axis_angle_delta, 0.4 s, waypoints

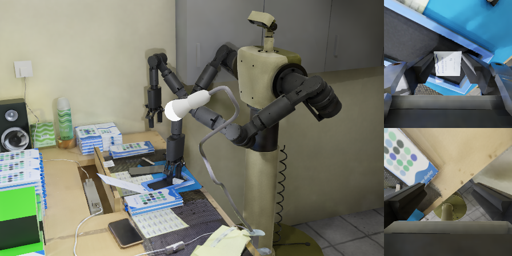R 407 -413 107, 0 1 -100, -69 -72 -1, 78. L 453 37 16, 5 -5 -100, -80 -60 0, 50. Camera 944 1615 855, -32 -88 -34, -94 34 0

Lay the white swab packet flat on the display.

left position: -0.2 0.0 0.5; rotation: -0.08 0.07 -0.99 5.5; gripper: 4.7
